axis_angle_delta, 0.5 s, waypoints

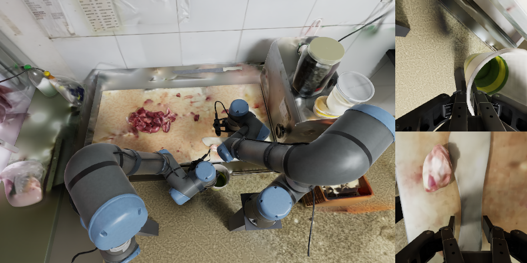R 358 -234 14, 0 0 -100, 100 0 0, 45. L 144 -109 -33, 9 -10 -99, 64 -75 13, 8. Camera -125 -44 1058, 46 -2 -89, -5 -100 -1

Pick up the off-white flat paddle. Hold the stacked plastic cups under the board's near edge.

right position: -0.6 0.0 0.1; rotation: 0.64 -0.58 -0.51 0.1; gripper: 0.5
left position: 0.3 -0.4 -0.8; rotation: -0.19 0.28 0.94 0.2; gripper: 0.0
